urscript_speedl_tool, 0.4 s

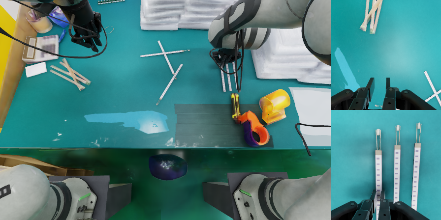R 279 687 515, 1 100 0, 100 -1 -2, 10. L -245 467 434, 0 100 0, 35 0 94, 24. Camera 704, 0 93 37, 100 0 0

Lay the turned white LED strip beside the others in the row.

speedl(in_tool([0.000, -0.001, 0.010, 0.00, 0.00, 0.00]), a=5) # right
rq_move(255) # right
speedl(in_tool([0.000, 0.000, 0.000, 0.00, 0.00, 0.00]), a=5) # left
rq_move(185) # left
